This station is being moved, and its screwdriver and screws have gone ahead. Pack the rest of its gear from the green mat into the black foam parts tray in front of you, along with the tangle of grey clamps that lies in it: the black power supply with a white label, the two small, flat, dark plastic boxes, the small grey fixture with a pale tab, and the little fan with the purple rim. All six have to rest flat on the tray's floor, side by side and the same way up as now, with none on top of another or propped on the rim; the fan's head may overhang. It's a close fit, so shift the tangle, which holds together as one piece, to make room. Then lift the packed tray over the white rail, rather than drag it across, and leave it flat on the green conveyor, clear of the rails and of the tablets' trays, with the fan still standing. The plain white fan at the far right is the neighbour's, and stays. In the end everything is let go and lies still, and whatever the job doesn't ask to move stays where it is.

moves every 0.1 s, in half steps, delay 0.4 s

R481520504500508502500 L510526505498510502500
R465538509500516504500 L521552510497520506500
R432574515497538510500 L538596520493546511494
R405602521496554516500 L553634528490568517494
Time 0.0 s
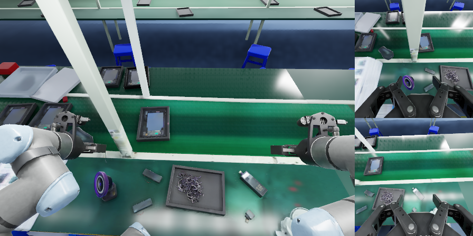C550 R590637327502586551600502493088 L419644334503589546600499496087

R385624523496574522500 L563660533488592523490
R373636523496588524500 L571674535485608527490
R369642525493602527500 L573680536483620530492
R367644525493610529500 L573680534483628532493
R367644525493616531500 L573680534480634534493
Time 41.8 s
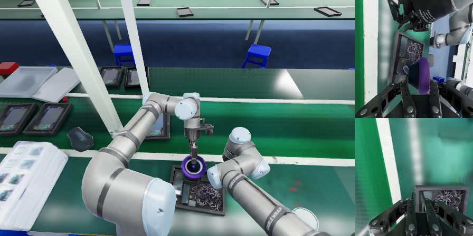C550 R559725348500600501485501401023 L515700347503579438505438422052

L500534500
L500530500
L500526500
L500524500
L498518500
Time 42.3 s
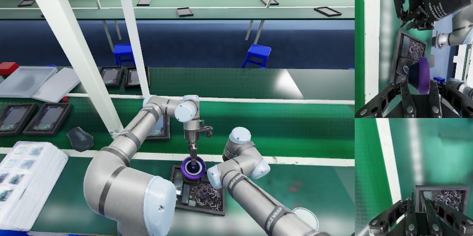C550 R559725348500600501485501401023 L515705348503579438505438421052

L498512500
L498506500
hold
hold
hold
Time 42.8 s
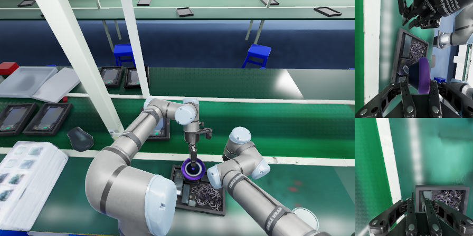C550 R559725348500600501485501401023 L515708348503579438505438421052

hold
R479502504 L500500500500500500522
R459504506 L500500500500500500522
R424518512 L502498500500500500522
R398532516 L502498500500500500522
R414550513 L500478516500500500518
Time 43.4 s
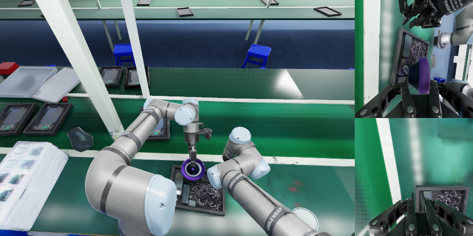C550 R558725348500600501485501401023 L515709348503579438505438421052

R437564510 L499458532
R463554506 L497434550
R482540502 L496418564
R490526499 L487412545509476509493
R496514498 L480414522520450518493
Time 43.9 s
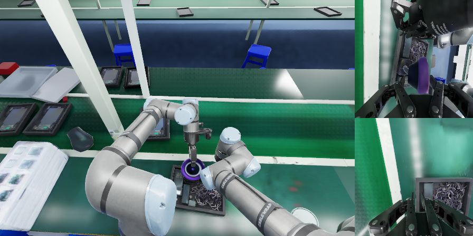C550 R547729350500600501485501401023 L515706349504579438506438422074

R498508498 L467450487533416531486
L458482462546390541486
L452518443551372547488
R500496500 L446540434557362550489
R502496500 L443554430559356550490
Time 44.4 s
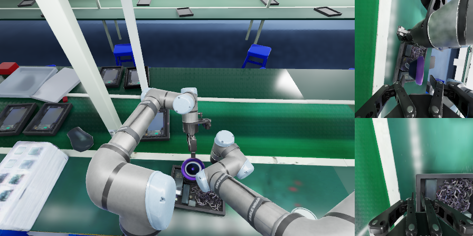C550 R545734351500600501485501401023 L513696355507582443518443420068

R500496500 L439562427559354550490
R500496500 L430574413554370546486
R500496502 L422586400546388539486
R500496502 L411600382534422526481
L403610368522450516483
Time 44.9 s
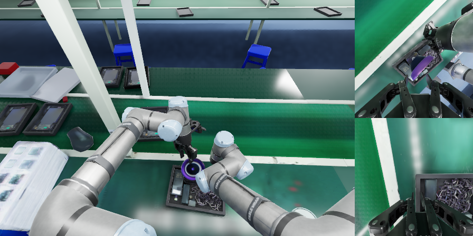C550 R545734350500600500485500401023 L505701345510597480584481449054

L399620363513474509480
L400628361506488505481
L422624394504494502488
L445618424502498500489
L468586457
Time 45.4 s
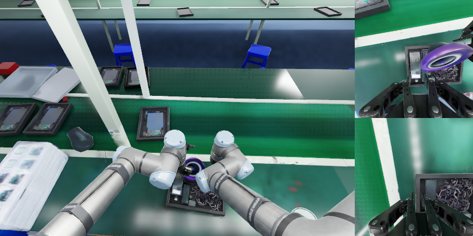C550 R545734350500600501485501401023 L494715330501600498599499483034

L484558476
L491532489
L497516494
L498508498
hold
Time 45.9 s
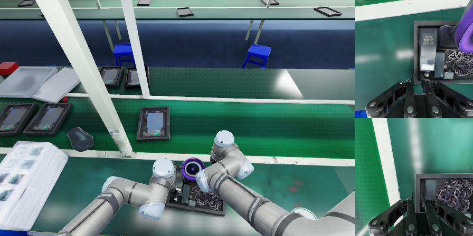C550 R545733350500600501485501401023 L484732317500600500599500486022

hold
hold
hold
hold
R499500494 L500508500
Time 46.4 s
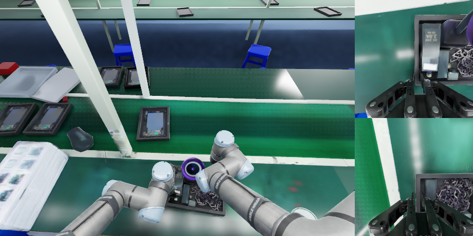C550 R545733351500600501485501401023 L484734316500600500599500486022

R497500490 L498516500
R497510492 L498524500
R497518494 L498530500
R496526496 L498530500
R498532498 L500528500
R498532498 L500522500
R498528500 L500514500
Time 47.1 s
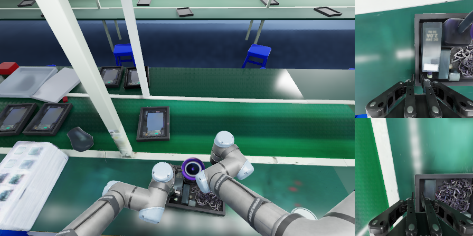C550 R545734350500600501485501401023 L484736316500600500599500486022

R498520500 L500508500
R498512500
R500506500500500500478 L500500498500500500478
R500500500500500500478 L500498500500500500478
R500498500500500500478 L500496500500500500478
